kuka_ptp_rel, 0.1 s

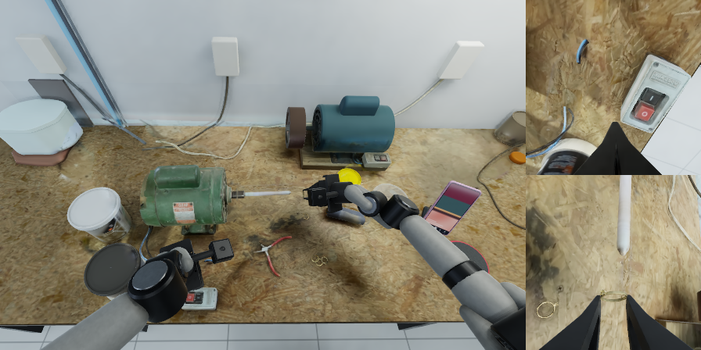R joints -26 19 -29 -69 -29 -19 -43, 583 -16 94, 36 69 -63, 80 11 58, 20. L joints 7 83 -5 -148 -4 62 -59, 346 283 112, 10 -2 -99, -93 -36 -9, 0. Camera 180 128 721, 60 -2 -80, 0 -100 2

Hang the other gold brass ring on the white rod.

R: PTP_REL {A1 0.05, A2 -0.42, A3 0.19, A4 0.25, A5 0.09, A6 0.01, A7 0.05}
R: GRIP(13.6)
